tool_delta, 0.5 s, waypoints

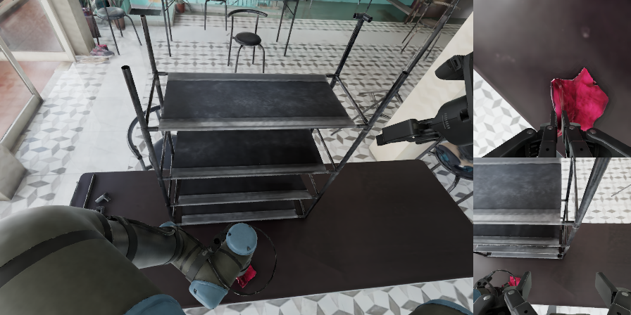R 363 326 341, -8 86 50, 99 2 13, 87. L 60 870 208, -1 100 0, 59 1 81, 9. Camera 947, 6 77 64, 100 -8 0

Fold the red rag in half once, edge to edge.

L494560490500500516491
